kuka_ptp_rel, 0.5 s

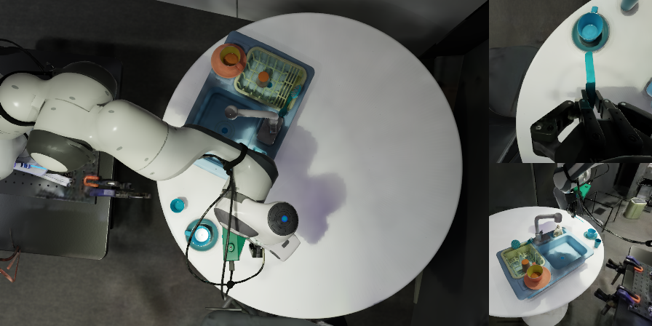R joints 11 40 -31 -94 9 123 -25, 616 -219 125, -17 -17 -97, -9 98 -15, 14. Camera 591 -130 1516, 0 7 -100, 100 7 0

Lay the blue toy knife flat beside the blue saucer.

PTP_REL {A1 -5.17, A2 4.31, A3 1.38, A4 3.41, A5 -0.13, A6 -3.31, A7 -8.51}
GRIP(0.2)
